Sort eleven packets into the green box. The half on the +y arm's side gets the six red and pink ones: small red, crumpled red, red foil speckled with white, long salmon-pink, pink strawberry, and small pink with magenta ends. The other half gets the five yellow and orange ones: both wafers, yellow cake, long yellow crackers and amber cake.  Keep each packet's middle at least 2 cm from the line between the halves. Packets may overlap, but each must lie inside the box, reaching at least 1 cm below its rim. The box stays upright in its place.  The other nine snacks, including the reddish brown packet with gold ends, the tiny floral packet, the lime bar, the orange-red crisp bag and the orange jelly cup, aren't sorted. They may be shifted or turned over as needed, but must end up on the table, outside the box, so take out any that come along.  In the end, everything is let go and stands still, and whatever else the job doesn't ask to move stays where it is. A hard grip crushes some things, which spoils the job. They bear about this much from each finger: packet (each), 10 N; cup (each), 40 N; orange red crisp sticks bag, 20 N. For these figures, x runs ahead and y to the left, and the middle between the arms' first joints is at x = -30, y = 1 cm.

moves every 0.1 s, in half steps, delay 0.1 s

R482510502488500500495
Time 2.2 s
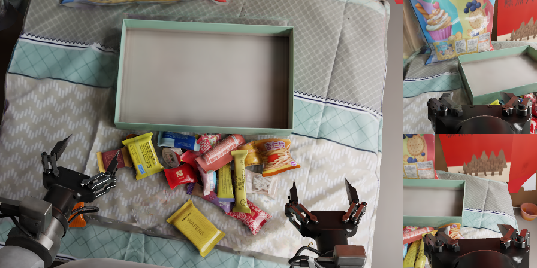C577 R554757288501557582600496501088e561681143 L456756305526554580595500469088e404684166

R464518503476500499495
R446510518474500502494
R440514518470500502494e496566557
R436514521470500500494e668554634
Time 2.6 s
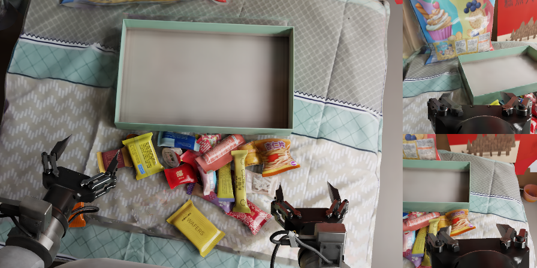C577 R547763287502573569600496502082e562688150 L456756305526554580595500469088e404684166

R438514523470500500494
R438530506459496496494e722530750
R437540499451496495494e646532757
R469532494462494491494e593514691
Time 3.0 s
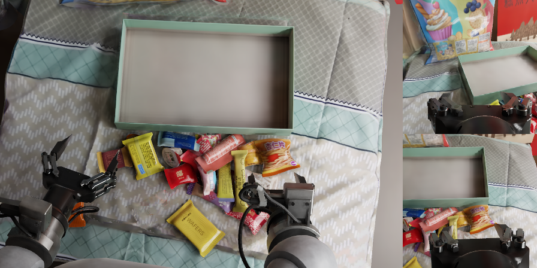C577 R533765291499584555600501500075e586697176 L456756305526554580595500469088e404684166

R478528499466494490494e543516654
R474520516477498495494
R466516517482500500494
R483510510490500501494e504502562
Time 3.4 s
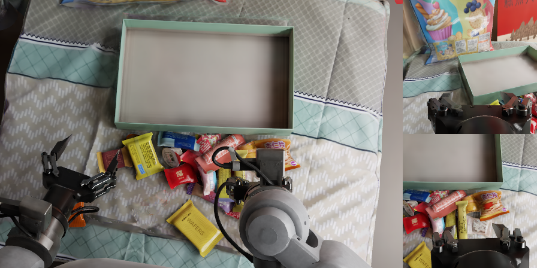C577 R526771290501594534600498502067e594702204 L456756305526554580595500469088e404684166

R494510513492500499494e509494553
R493516507490500499494
R492514513492502499494
R493514507492500499494e507492550
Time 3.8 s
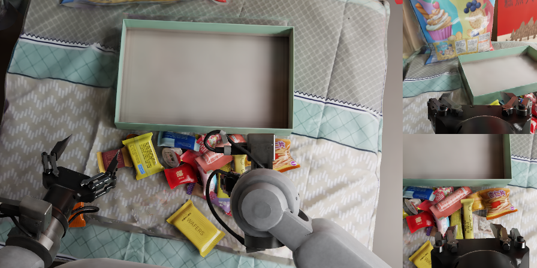C577 R524774291501597526600499501060e594702214 L456756305526554580595500469088e404684166

R493510509492500501494e518484556
R502508512494500499494
R497510508494500499494
R493510505494500499494e508486545
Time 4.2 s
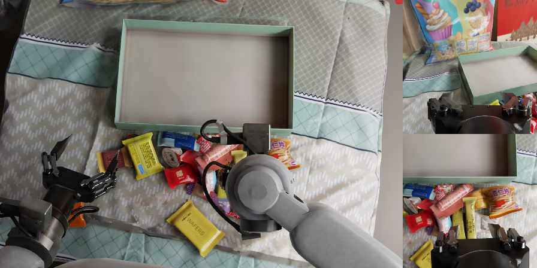C577 R522777291500598520600499501053e595701222 L456756305526554580595500469088e404684166

R499504506498500500494e515482538
R507498509502500498494
R503498504500500498494
R498498502500500500494
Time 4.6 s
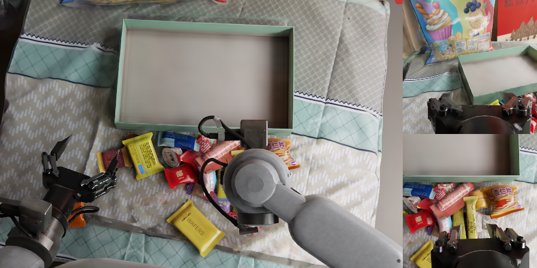C577 R522778291501598518600499501045e596700226 L456756305526554580595500469088e404684166

R501498504500500500494
R501498504500500500494
R501498504500500500494
hold
